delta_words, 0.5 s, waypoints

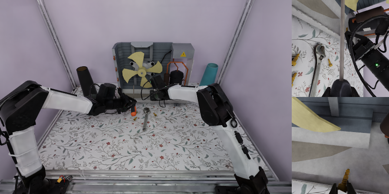R 61 584 711, -10 66 74, 99 2 11, 13. L -75 528 578, 71 45 54, 52 -85 3, 26. Camera 661, -1 64 77, 100 1 0

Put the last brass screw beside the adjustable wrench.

R up 14 tipaway 2 tipleft 1 close 6 L right 0 tipaway 0 close 26
